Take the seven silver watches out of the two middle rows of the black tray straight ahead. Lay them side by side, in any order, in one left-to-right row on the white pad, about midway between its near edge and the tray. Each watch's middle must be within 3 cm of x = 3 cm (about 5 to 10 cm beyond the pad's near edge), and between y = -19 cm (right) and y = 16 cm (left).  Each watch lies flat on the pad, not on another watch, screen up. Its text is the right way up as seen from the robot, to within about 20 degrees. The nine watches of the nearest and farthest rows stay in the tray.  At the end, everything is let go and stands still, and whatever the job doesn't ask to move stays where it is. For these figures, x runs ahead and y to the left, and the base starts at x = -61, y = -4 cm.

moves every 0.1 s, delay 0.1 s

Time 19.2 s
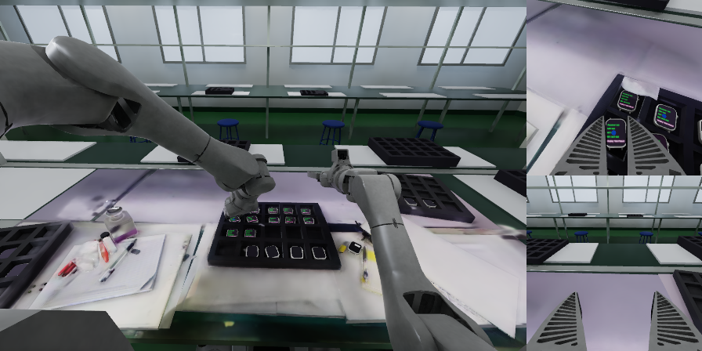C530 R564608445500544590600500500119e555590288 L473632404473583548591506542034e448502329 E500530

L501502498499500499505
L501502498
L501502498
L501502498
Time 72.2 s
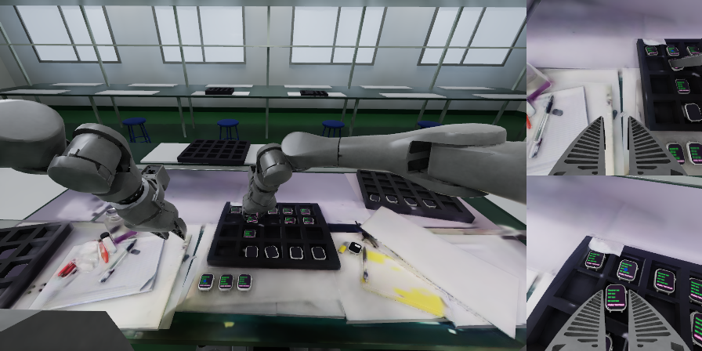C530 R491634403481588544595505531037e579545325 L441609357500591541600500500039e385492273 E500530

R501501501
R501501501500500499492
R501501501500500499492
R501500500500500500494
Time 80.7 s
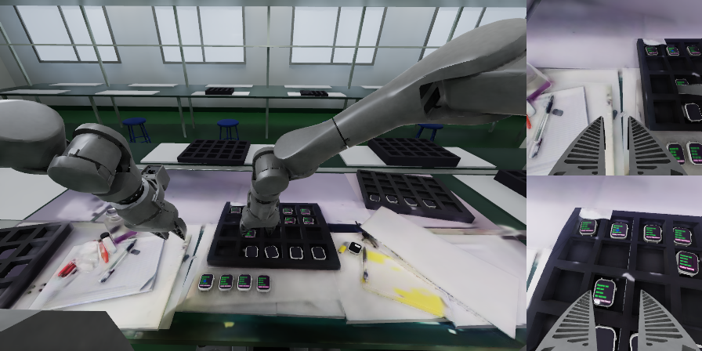C530 R495632383489593536599506514075e579514329 L441609357500591541600500500039e385492273 E500530

R501501502
R502500502
R503500502
R505500502
R506499502
R507499502
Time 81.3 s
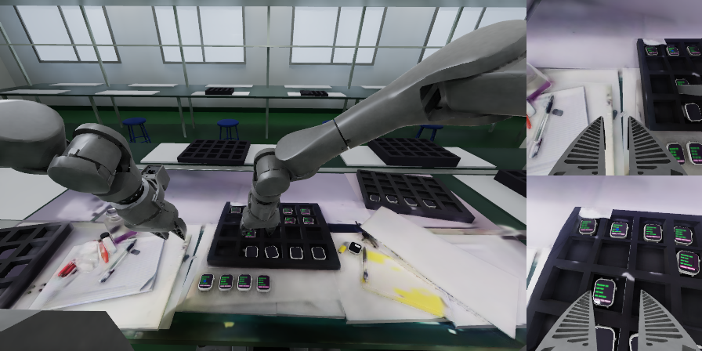C530 R496633383489593536599506514075e579514329 L441609357500591541600500500039e385492273 E500530

R505498503
R504498504
R503498504
R502499503
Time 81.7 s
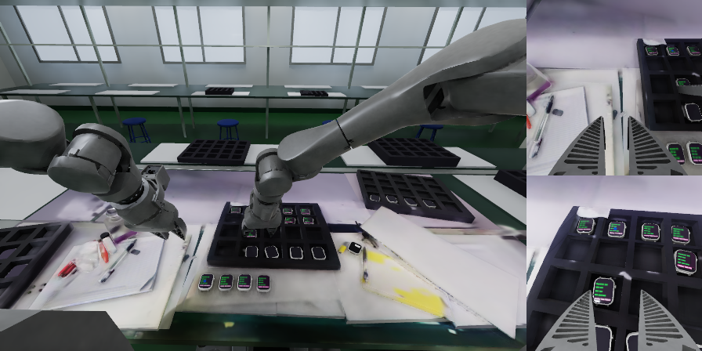C530 R497633383489593536599506514075e580514329 L441609357500591541600500500039e385492273 E500530

R502499503
R502498503
R502498503
R501499502
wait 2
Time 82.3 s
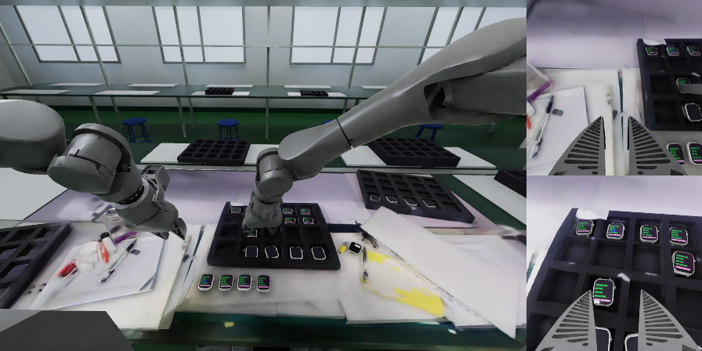C530 R498632384489592537599506513075e580514329 L441609357500591541600500500039e385492273 E500530

R499499500
R498498500
R498492500
R498487500
R492486503497503498460
R488488506493504496460
R486493507494503497479
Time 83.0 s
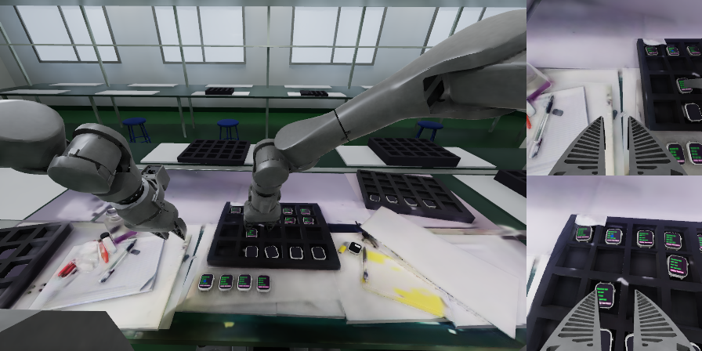C530 R496627386493594534600504508031e577513330 L441609357500591541600500500039e385492273 E500530

R490500502495501498505
R492503499496501498500e487514502
R491503499496501498500e487516502
R492505498495501498500
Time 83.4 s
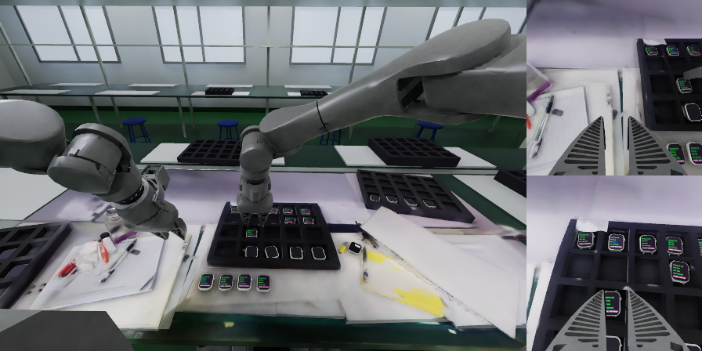C530 R494627389497595530600501505035e570515331 L441609357500591541600500500039e385492273 E500530

R492504498495501499500
R493502497497500500500
R495502496
R496501495
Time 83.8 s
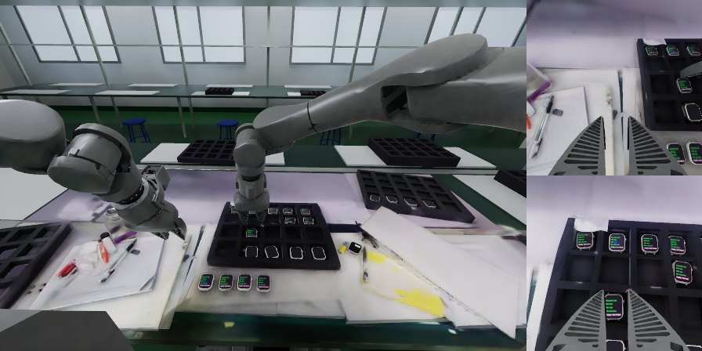C530 R493627390499596527600500504035e566518331 L441609357500591541600500500039e385492273 E500530

R496501495
R496501495
R496501495
R497501496
R498500498
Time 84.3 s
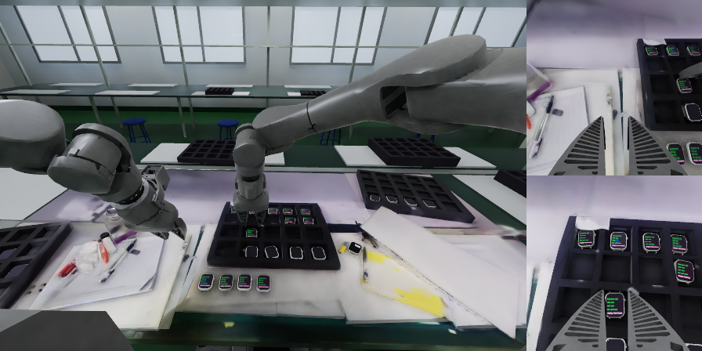C530 R492628389499596526600500505035e566518331 L441609357500591541600500500039e385492273 E500530

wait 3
R500501499
R500502498
R500504498
R500506500
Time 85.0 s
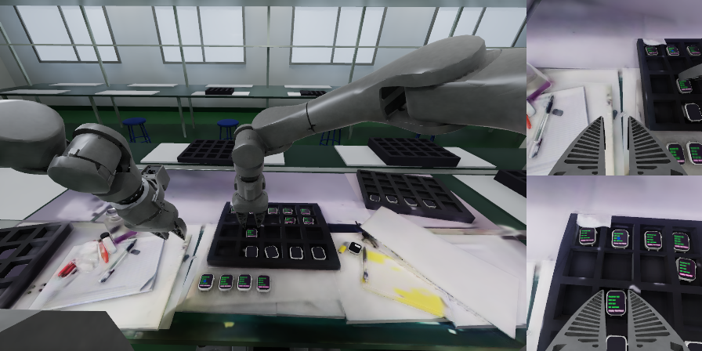C530 R491628387498597526600500505035e566519331 L441609357500591541600500500039e385492273 E500530

R501508502
R501508503
R502506504
R502506504e500510500
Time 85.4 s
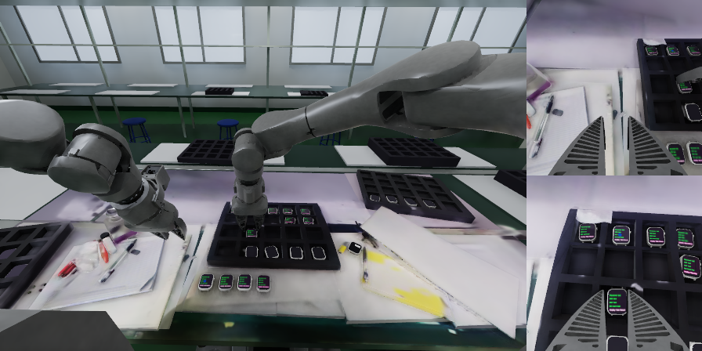C530 R491631387498597525600501505035e566521331 L441609357500591541600500500039e385492273 E500530

R502507503e501511500
R502506502
R502504503
R502504502
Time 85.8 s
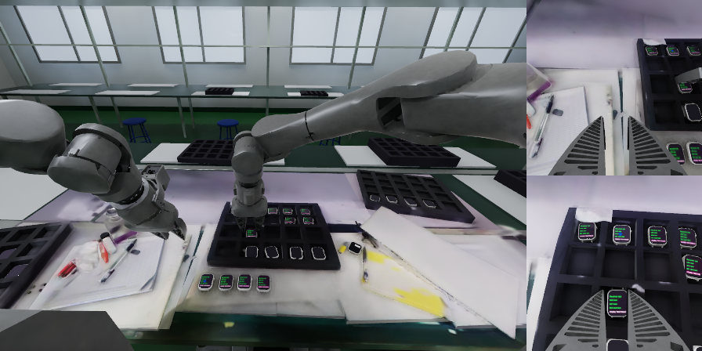C530 R491632387498597526600500505035e566523331 L441609357500591541600500500039e385492273 E500530

R503504502
R503504503
R502504503
R502504502
R500500500
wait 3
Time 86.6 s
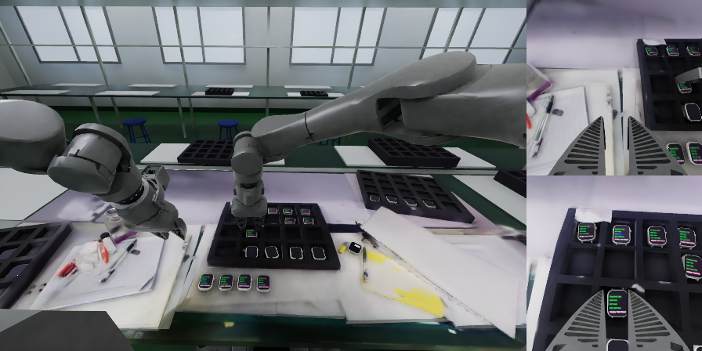C531 R490635384499597526600500503035e564526326 L439612354500591541600500499039e382495271 E500530

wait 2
R500502500
R500502500500500500493
R500502500500500500493
hold
R498502500
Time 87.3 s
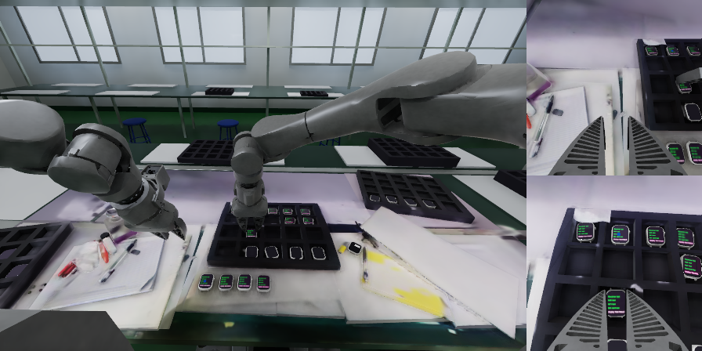C531 R491635384499597526600500503030e564526326 L439612354500591541600500499039e382495271 E500530

R498502500
R498502500
R499502500
R498502500
R498502500
R499502500
R498502500
R498502500
R499502500
R499502500
R498502500500499501507
R498502500500499501507
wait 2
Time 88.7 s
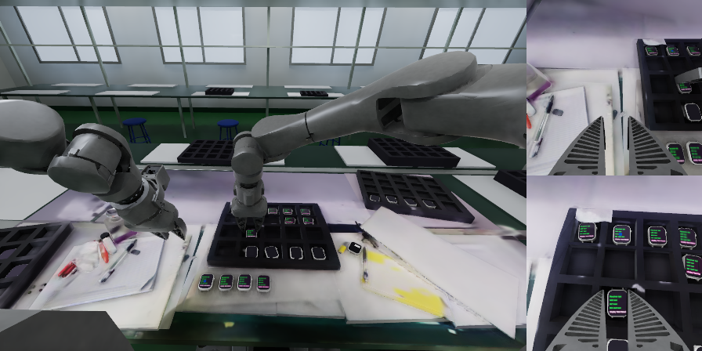C531 R490635384499596526600501504035e564526326 L439612354500591541600500499039e382495271 E500530

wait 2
R501499500
R501497500
R501490500
R501483502
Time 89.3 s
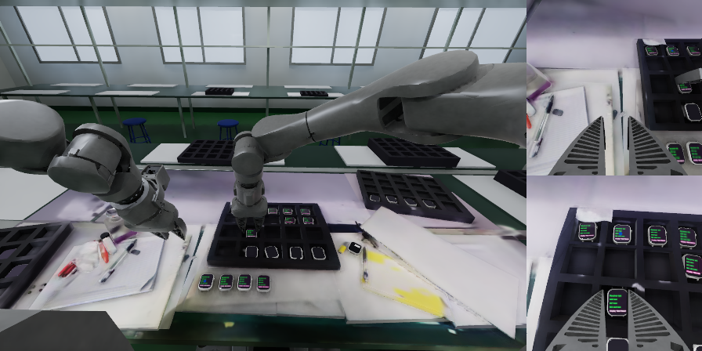C531 R490634383498597526600501504036e565525326 L439612354500591541600500499039e382495271 E500530

R501487504
R501494503
R501498502
R501498502
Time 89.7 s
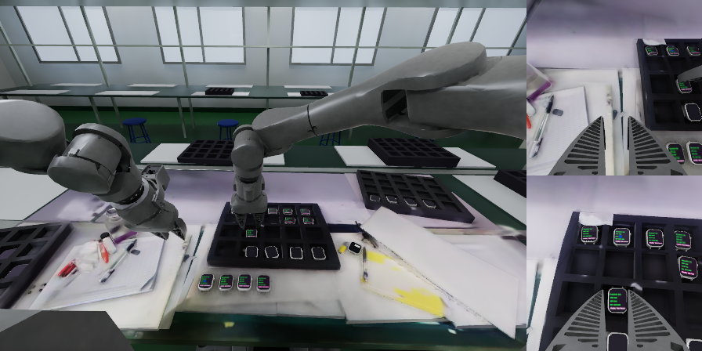C530 R491628387498597526600501506036e567520331 L441609357500591541600500500039e385492273 E500530

R501498502
R501499502
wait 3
R501501503500501500506
R502503505500501499506
R502503504500501499496
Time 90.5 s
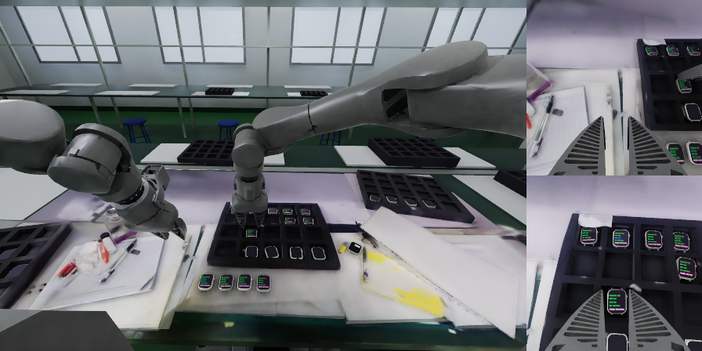C530 R491627389498596527600500504041e567520331 L441609357500591541600500500039e385492273 E500530

R501504499499500500495
R501504498
R500504498
R500504498
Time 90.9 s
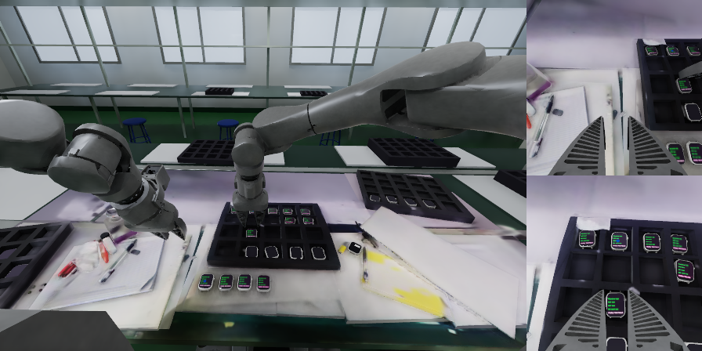C530 R492627389499596527600500504035e566520331 L441609357500591541600500500039e385492273 E500530

R500503498
R500505498
R500508499
R501510500
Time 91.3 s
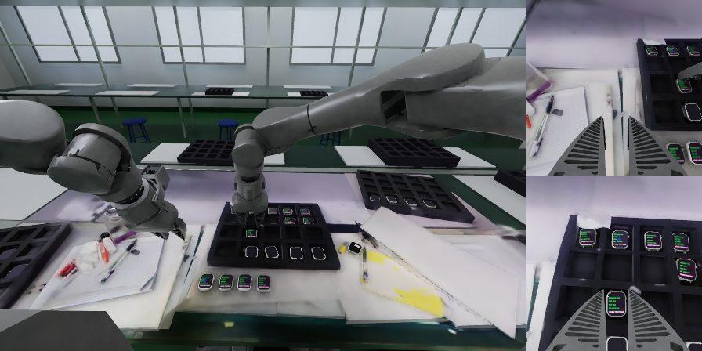C530 R491629388498597526600501504035e566521331 L441609357500591541600500500039e385492273 E500530

R501509501
R501506502
R501506503
R501507503
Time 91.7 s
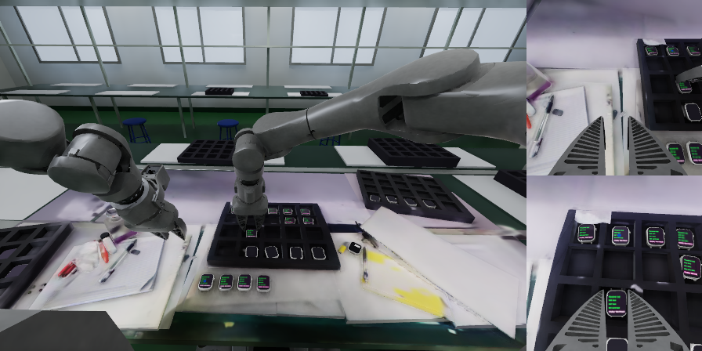C530 R491631388498597525600501504035e566522331 L441609357500591541600500500039e385492273 E500530

R501506502
R501504502
R501504503
R501504502
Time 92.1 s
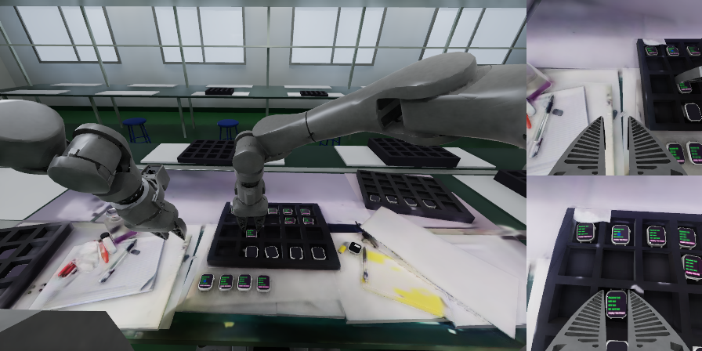C530 R491632388498597525600501504035e566523331 L441609357500591541600500500039e385492273 E500530

R501503502
R500503502
R501501503
R501501502
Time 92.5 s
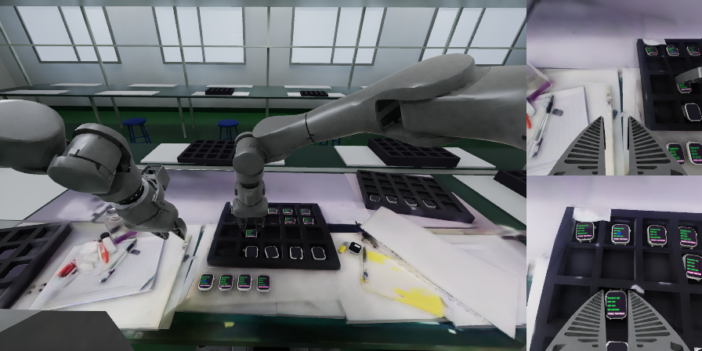C530 R491633388498597525600501505035e566523331 L441609357500591541600500500039e385492273 E500530

R501501502
hold
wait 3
R500501501500500499493
R500501501500500499493
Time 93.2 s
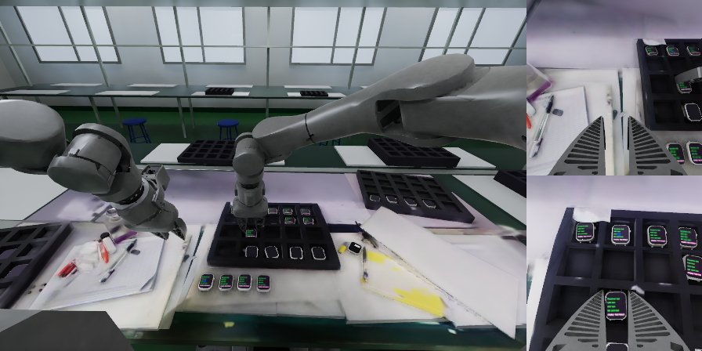C530 R491633388499597526600500504035e566523331 L441609357500591541600500500039e385492273 E500530

R500501500500500500494
R500501500500500500505
hold
hold
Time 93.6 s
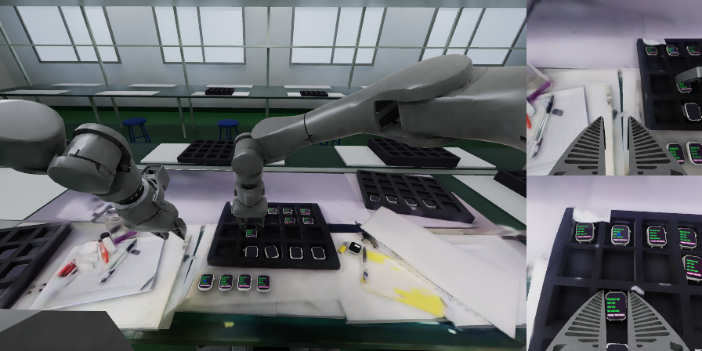C530 R491633389499597526600500504034e565523331 L441609357500591541600500500039e385492273 E500530

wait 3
R500499500
R500497500
R500493500
R500488499
R499483499
R498479500
R498485500
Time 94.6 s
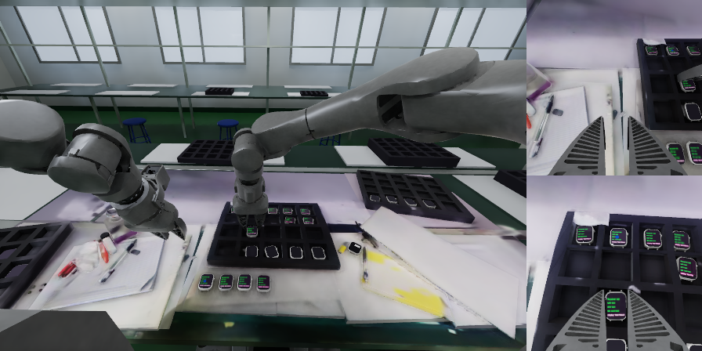C530 R492629389500596527600499504034e566521331 L441609357500591541600500500039e385492273 E500530

R498493498
R497497497
R497497498
R497497498
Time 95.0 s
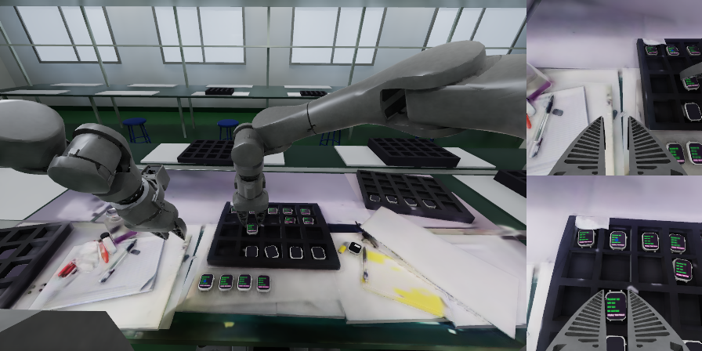C530 R492627389500596527600499504034e566520331 L441609357500591541600500500039e385492273 E500530

R497497498
R498498499
hold
hold
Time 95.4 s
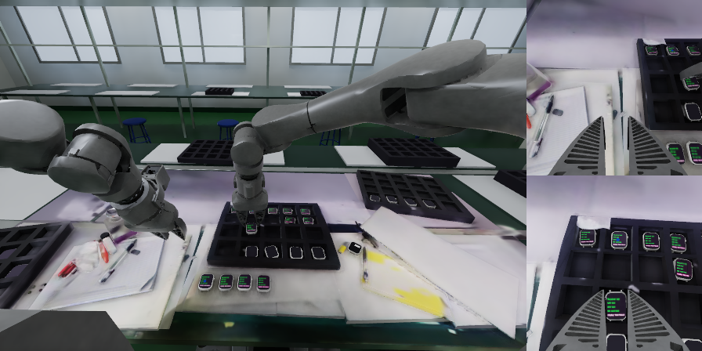C530 R492626388499597526600500504034e566519331 L441609357500591541600500500039e385492273 E500530

hold
R500489499
R501477499
R511479482
R522488465500501500500
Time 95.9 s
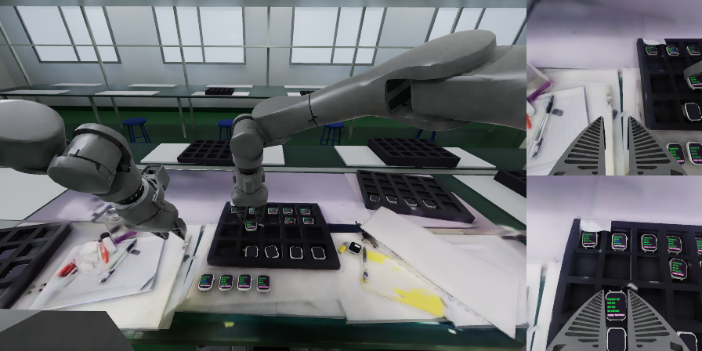C530 R492620385499597526600500505034e570515330 L441609357500591541600500500039e385492273 E500530

R530496454500503500500
R535500451500504500500
R535502449500503500500
R534502450
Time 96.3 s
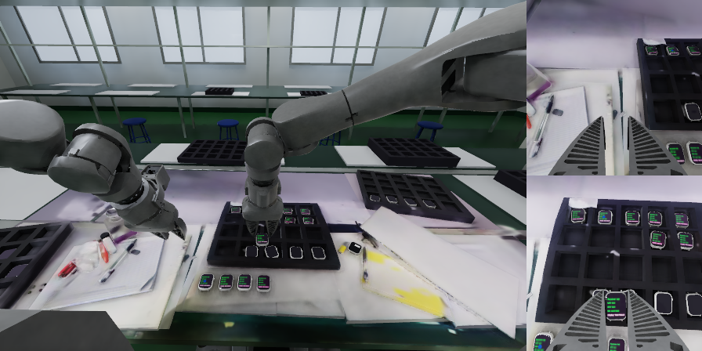C530 R504620365500597525600500502034e584509328 L441609357500591541600500500039e385492273 E500530

R532506451501503500500
R531511452501503501500e523489490
R520525469e509498497
R507534487
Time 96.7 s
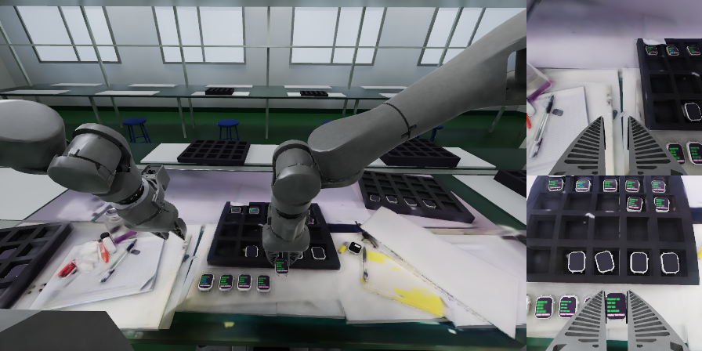C530 R516625347500597526600500499034e593507325 L441609357500591541600500500039e385492273 E500530

R501531495
R500524495
R499513499e493503504
R500506500e494499503
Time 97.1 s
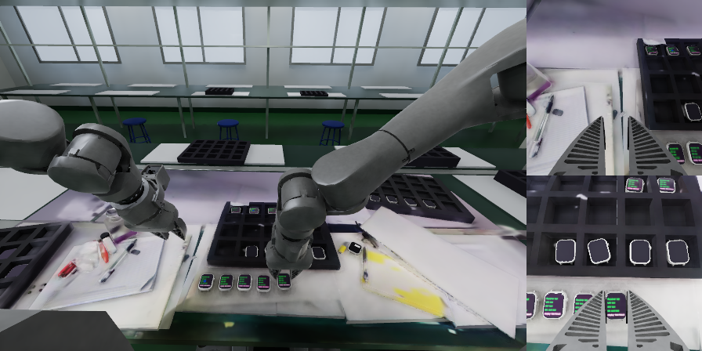C530 R516634345500597526600501499034e592510325 L441609357500591541600500500039e385492273 E500530

R500502501500501500514
R501501502500501500505
R501501501
hold
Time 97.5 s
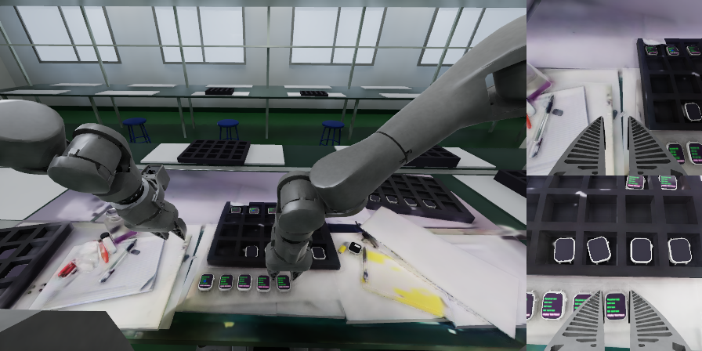C530 R516634345500597526600500499040e591510326 L441609357500591541600500500039e385492273 E500530

hold
hold
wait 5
R500489501
R500478501
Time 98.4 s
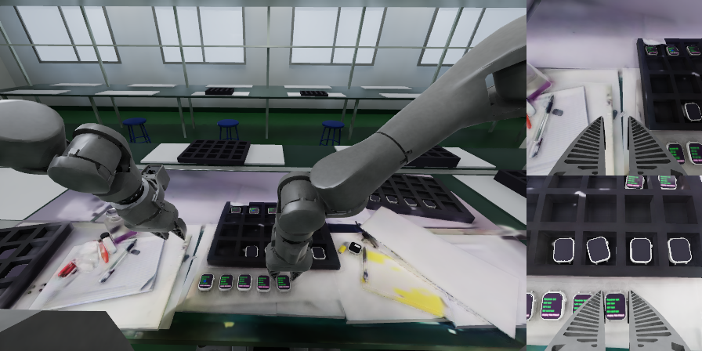C530 R517633345500597526600500498039e592508325 L441609357500591541600500500039e385492273 E500530

R502467513502499499500
R507462525505499498500
R513475545509499498540
R517490558511499497540
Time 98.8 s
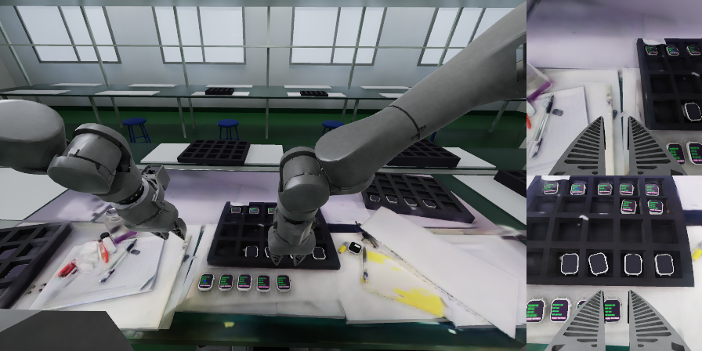C530 R519622355501595532600499499056e593502323 L441609357500591541600500500039e385492273 E500530

R520498562511499497540e498492500
R518499562511499497540e495492501
R517497563512499497534
R517498562512499496516
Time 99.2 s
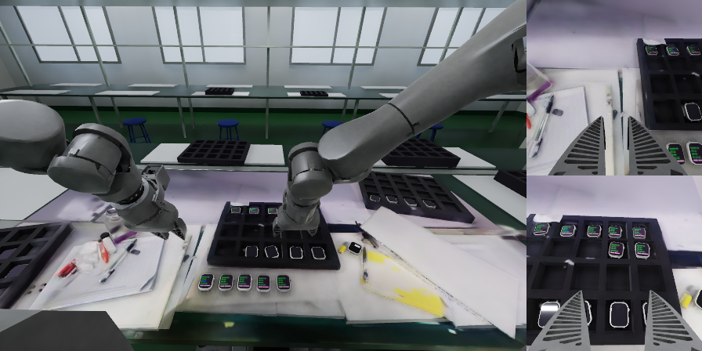C530 R527621380505588547600495499115e593500323 L441609357500591541600500500039e385492273 E500530

R518500561512499496500
R518502560511499497500
R516508552510499498500e489507507
R514513545508499498500e487511508
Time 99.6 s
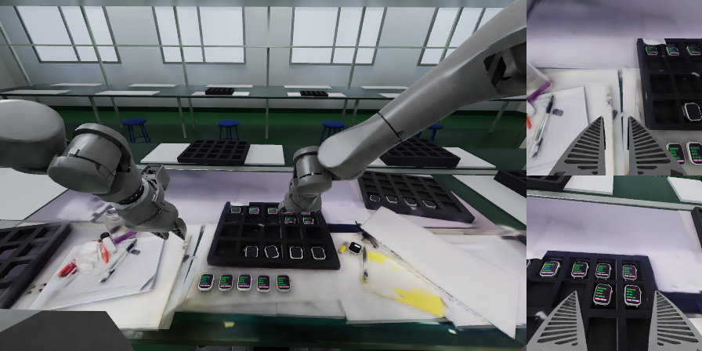C530 R535622404508579560600491499118e591502324 L441609357500591541600500500039e385492273 E500530

R504516525505499498500
R501520508
R499515499
R500507499
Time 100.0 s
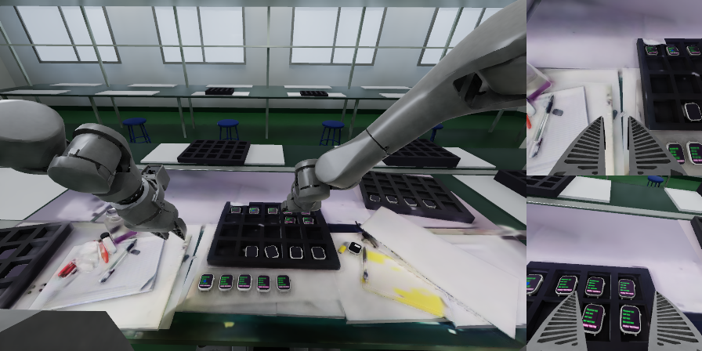C530 R536627410509577564599490499118e588506326 L441609357500591541600500500039e385492273 E500530

R499502500
hold
hold
hold
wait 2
